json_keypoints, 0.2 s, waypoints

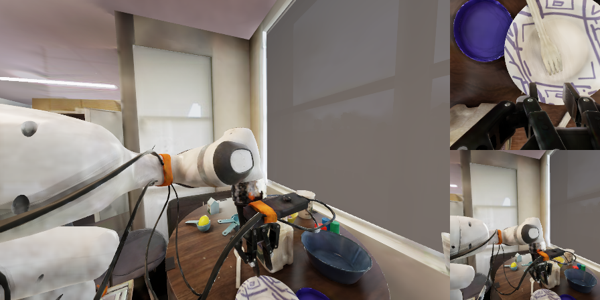R 439 -196 87, 8 -20 -98, -99 7 -10, 34. Camera 215 -456 400, 44 90 -6, 90 -44 -2
{"arm": {"points": [429.1, -172.2, 204.6, 465.6, -198.2, 90.1, 412.1, -194.1, 84.8]}}

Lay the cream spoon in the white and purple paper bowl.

{"arm": {"points": [421.8, -159.6, 216.3, 457.1, -170.9, 99.1, 405.3, -157.7, 94.4]}}
